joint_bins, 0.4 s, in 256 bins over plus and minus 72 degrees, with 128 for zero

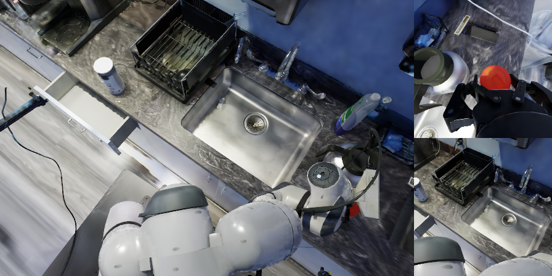R joints -58 19 11 -117 -57 160 -108, 471 -522 346, 18 -55 -82, -95 -31 0, 87. Camera 146 -168 1240, 30 19 -93, 52 -85 0

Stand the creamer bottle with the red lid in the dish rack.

128 128 128 128 128 128 128 254
